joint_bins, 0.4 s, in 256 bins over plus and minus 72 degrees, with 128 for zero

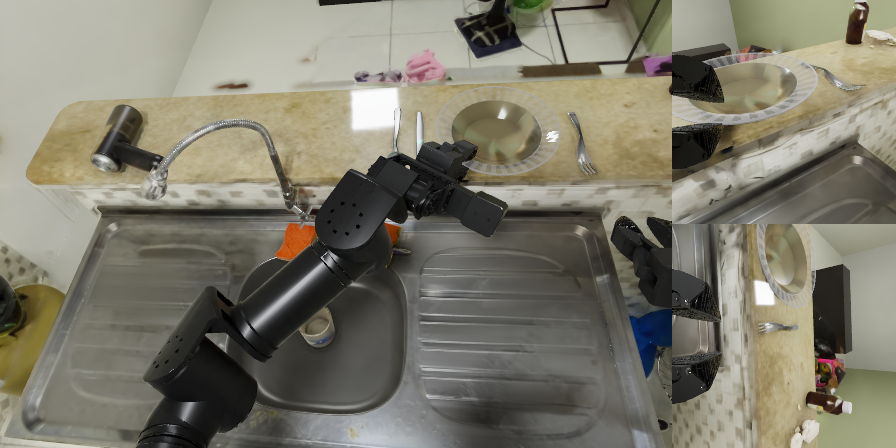R joints -24 -40 -12 -124 -95 72 -57, 556 -330 397, 88 -4 -48, -5 -100 0, 30. L joints -70 8 -59 -68 -37 15 -49, 709 -107 362, 66 -47 -58, -47 34 -81, 19. Camera 176 1 979, 54 16 -83, 9 -99 -13

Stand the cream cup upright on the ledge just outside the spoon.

128 128 128 128 128 128 128 83 148 147 137 89 136 149 128 96
